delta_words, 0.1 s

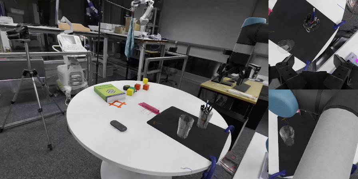R 519 194 703, 0 100 4, 99 0 -10, 85. Camera 548, 4 38 92, 99 -11 0

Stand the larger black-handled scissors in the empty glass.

R left 2 down 25 away 18 cw 11 tipright 1
